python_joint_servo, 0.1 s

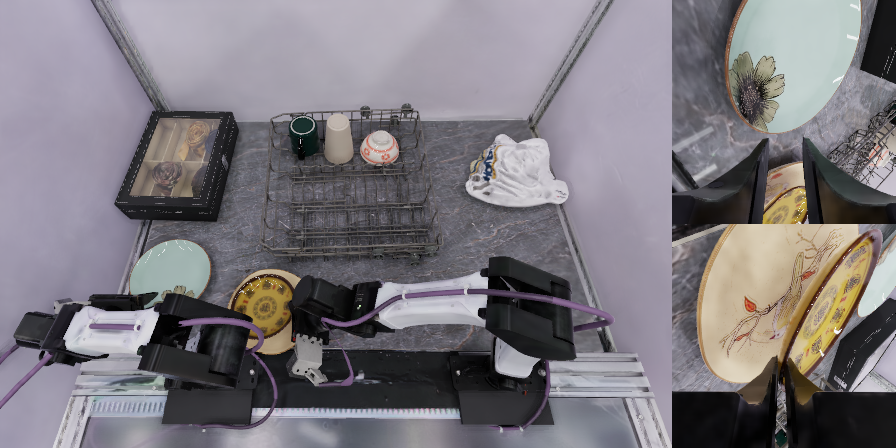R joints 75 101 57 -5 -5 -97, 124 132 75, 5 66 -75, 7 75 66, 5. L joints 82 57 34 -50 37 -13, 128 440 99, 62 14 -77, 78 -5 62, 25. Camera -109 15 853, 49 3 -87, 1 -100 -3
right.servo_j([1.318, 1.764, 0.998, -0.092, -0.095, -1.696])
right.gripper.move(0.005)
left.servo_j([1.438, 0.999, 0.587, -0.875, 0.643, -0.230])
left.gripper.move(0.025)

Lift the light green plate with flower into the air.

right.servo_j([1.320, 1.770, 0.998, -0.083, -0.090, -1.698])
right.gripper.move(0.000)
left.servo_j([1.537, 1.026, 0.537, -0.957, 0.694, -0.153])
left.gripper.move(0.024)
